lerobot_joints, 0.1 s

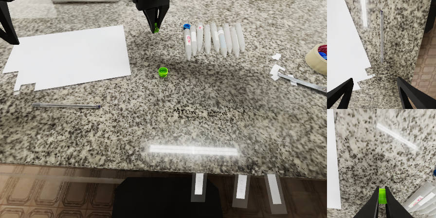R joints -104 2 105 -78 -117 -47 77, 589 51 39, -1 -3 -100, 42 -91 2, 9. L joints 136 -63 -122 121 109 -41 -88, 388 265 119, 1 0 -100, -100 3 -1, 69. Torso joints 100. Base. Camera 220 27 258, 50 0 -87, 1 -100 1
{"right_j1.pos": -104.4, "right_j2.pos": 1.8, "right_j3.pos": 104.9, "right_j4.pos": -77.8, "right_j5.pos": -117.1, "right_j6.pos": -46.7, "right_j7.pos": 76.8, "right_grip.pos": 9, "left_j1.pos": 135.7, "left_j2.pos": -63.4, "left_j3.pos": -122.5, "left_j4.pos": 120.7, "left_j5.pos": 109.0, "left_j6.pos": -40.5, "left_j7.pos": -88.0, "left_grip.pos": 69, "t1.pos": 100.0, "forward.pos": 0.0, "left.pos": 0.0, "turn_left.pos": 0.0}

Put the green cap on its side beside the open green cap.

{"right_j1.pos": -104.4, "right_j2.pos": 1.8, "right_j3.pos": 104.6, "right_j4.pos": -77.8, "right_j5.pos": -117.4, "right_j6.pos": -46.7, "right_j7.pos": 76.8, "right_grip.pos": 0, "left_j1.pos": 135.7, "left_j2.pos": -63.4, "left_j3.pos": -122.5, "left_j4.pos": 120.7, "left_j5.pos": 109.0, "left_j6.pos": -40.5, "left_j7.pos": -88.0, "left_grip.pos": 70, "t1.pos": 100.0, "forward.pos": 0.0, "left.pos": 0.0, "turn_left.pos": 0.0}
